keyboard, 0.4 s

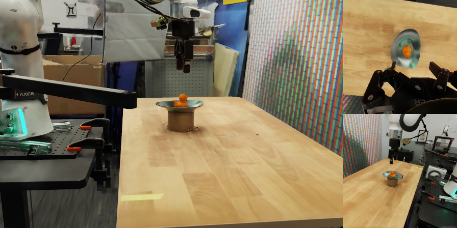R 39 139 1186, 0 100 0, -23 0 97, 83. Camera 339, 0 23 97, 100 -1 0

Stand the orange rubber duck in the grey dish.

> r2 w1
